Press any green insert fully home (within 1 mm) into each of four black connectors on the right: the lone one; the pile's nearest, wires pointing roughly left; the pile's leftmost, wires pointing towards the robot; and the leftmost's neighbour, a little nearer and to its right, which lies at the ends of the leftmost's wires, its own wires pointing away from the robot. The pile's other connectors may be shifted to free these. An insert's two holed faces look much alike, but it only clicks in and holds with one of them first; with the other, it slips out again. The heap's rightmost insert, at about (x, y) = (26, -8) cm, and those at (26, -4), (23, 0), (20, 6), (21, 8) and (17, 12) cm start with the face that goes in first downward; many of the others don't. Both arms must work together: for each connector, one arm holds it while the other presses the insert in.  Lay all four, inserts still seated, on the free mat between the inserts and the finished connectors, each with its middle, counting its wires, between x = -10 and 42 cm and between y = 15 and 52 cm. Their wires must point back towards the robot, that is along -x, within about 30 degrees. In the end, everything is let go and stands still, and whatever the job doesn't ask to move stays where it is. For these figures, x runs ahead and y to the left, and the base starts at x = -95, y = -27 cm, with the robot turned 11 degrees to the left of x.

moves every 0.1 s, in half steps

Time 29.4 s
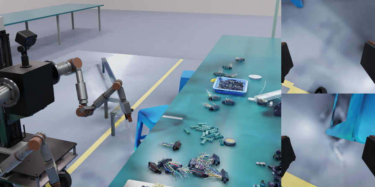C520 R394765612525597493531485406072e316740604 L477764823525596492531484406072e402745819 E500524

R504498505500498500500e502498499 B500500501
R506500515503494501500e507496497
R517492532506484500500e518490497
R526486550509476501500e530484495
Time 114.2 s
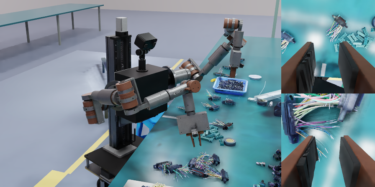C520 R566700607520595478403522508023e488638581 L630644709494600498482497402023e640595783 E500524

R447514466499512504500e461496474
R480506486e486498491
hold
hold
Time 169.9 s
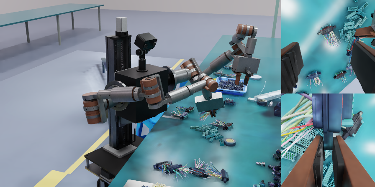C520 R601692683532586540595472483008e515643610 L638650692484598492409482463050e646607768 E500524

R479524576504530535492e537508581
R477524573500532534492e533508580
R472522569498530533492e528508577
R471520565498526530492e522508571
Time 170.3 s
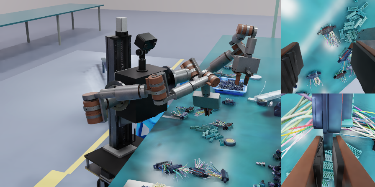C520 R595698699516592535590500457008e522644628 L638650692484598492409482463050e646607768 E500524

R471520556497524525493e516508562
R473518549497522523493e512508552
R477512539497518517492e508506543
R483510528497512511493e505504531
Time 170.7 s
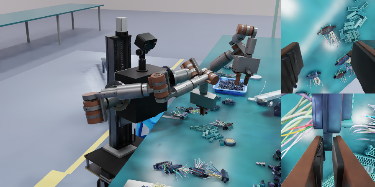C520 R590701708508595531582512444008e525646639 L638650692484598492409482463050e646607768 E500524

R490506515499506507492e503504517
R496502507e501502507
hold
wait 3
R501524499e501514493
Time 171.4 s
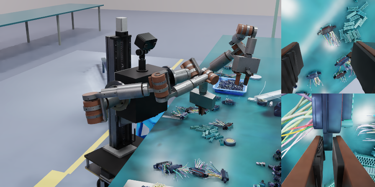C520 R589702709506595530581513442008e526647640 L638650692484598492409482463050e646607768 E500524

R501568499e504538484
R497578500e506544483
R497542500e503524492
R499510501
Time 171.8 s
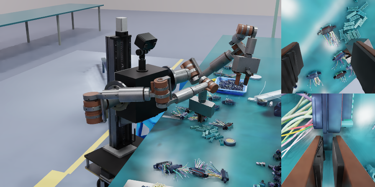C520 R589713710505595531580514442008e526653638 L638650692484598492409482463050e646607768 E500524

R500500500
hold
hold
R500500500500500500515
R500500500500500500515
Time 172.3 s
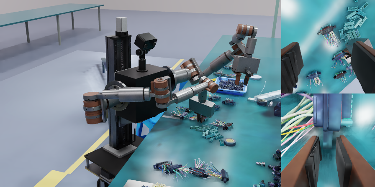C520 R589713710505595531581514442019e526653638 L638650692484598492409482463050e646607768 E500524

R500500500500500500507
hold
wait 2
R499456490
R496414482
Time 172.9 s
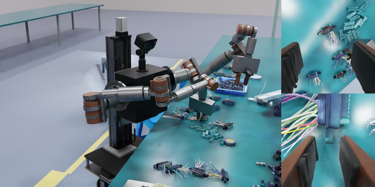C520 R588708709505595530581514442023e526650639 L638650692484598492409482463050e646607768 E500524

R500394489
R503392497
R503438500
R501482501
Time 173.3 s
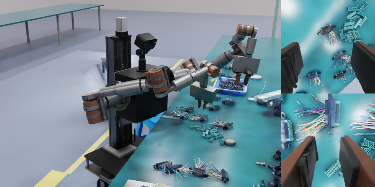C520 R589690707506595531580514442023e524640642 L638650692484598492409482463050e646607768 E500524

hold
hold
hold
hold
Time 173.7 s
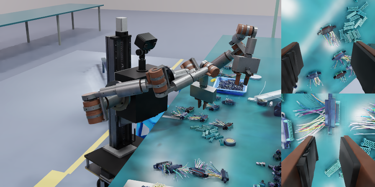C520 R589690707506595530580514442023e524640642 L638650692484598492409482463050e646607768 E500524

hold
hold
hold
hold
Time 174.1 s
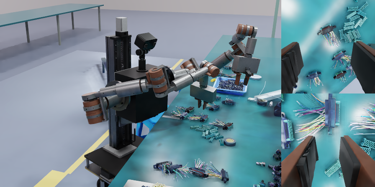C520 R589690707506595530580514442023e524640642 L638650692484598492409482463050e646607768 E500524

hold
hold
hold
hold
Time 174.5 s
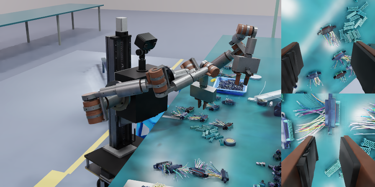C520 R589690707506595530580514442023e524640642 L638650692484598492409482463050e646607768 E500524

done
